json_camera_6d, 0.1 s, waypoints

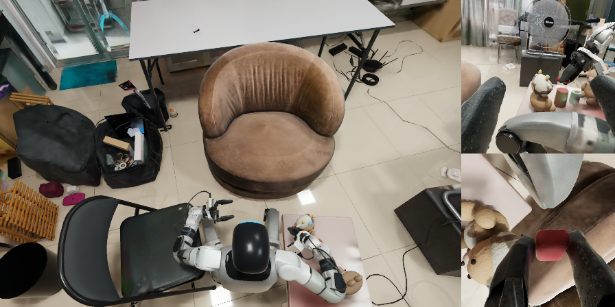R 300 377 1160, -22 3 97, -72 -68 -14, 23. L 2 260 1122, 98 -14 -10, 4 74 -67, 66. Camera 1637, -1 -57 -82
{"right": {"position": [0.300, 0.377, 1.160], "rotation": [-0.656, 0.734, -0.174, -0.722, -0.678, -0.139], "gripper": 0.023}, "left": {"position": [0.002, 0.260, 1.122], "rotation": [-0.169, -0.656, -0.736, 0.037, 0.742, -0.670], "gripper": 0.066}}

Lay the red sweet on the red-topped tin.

{"right": {"position": [0.367, 0.401, 1.171], "rotation": [-0.590, 0.804, -0.074, -0.807, -0.586, 0.068], "gripper": 0.000}, "left": {"position": [0.001, 0.260, 1.123], "rotation": [-0.167, -0.661, -0.731, 0.036, 0.737, -0.675], "gripper": 0.066}}
